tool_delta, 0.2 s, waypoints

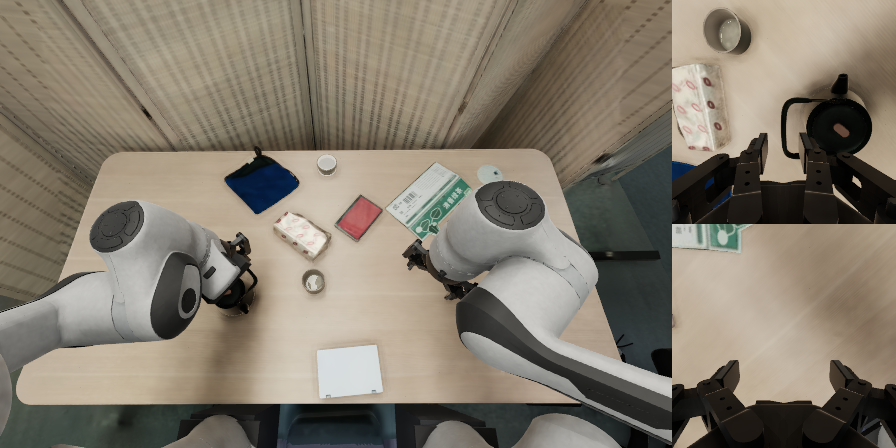R 191 630 165, 0 100 0, 74 0 -67, 85. L -221 651 202, 13 98 15, -66 20 -72, 30. Camera 781, -1 91 42, 100 1 0

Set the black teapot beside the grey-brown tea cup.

R503507498500500500500 L500499504500500500500
